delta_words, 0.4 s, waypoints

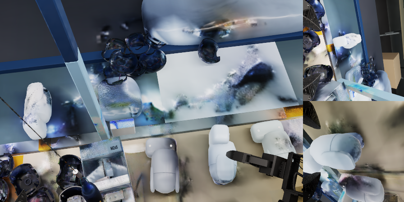R 258 931 252, -58 72 39, -77 -64 3, 92. L -361 781 137, 10 57 82, 99 1 -13, 92. Camera 1014, 0 90 43, 100 0 0

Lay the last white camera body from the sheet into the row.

R left 31 down 41 away 18 tipaway 0 open 1
